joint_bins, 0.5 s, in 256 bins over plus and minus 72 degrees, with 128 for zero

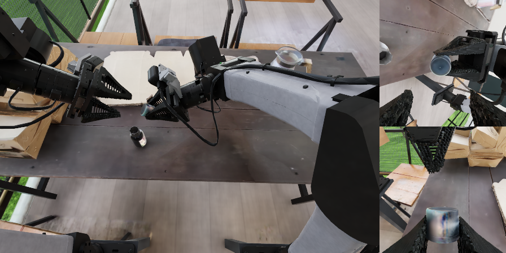R joints 27 113 82 -27 -65 -49, 326 106 159, -20 91 -37, 98 17 -11, 31. L joints 12 96 84 -81 51 -2, 308 162 209, 11 -77 -63, 20 -61 77, 65. Camera 72 8 537, 49 -1 -87, 2 -100 2

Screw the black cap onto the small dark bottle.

128 128 129 127 128 127 0 128 128 128 128 128 128 174
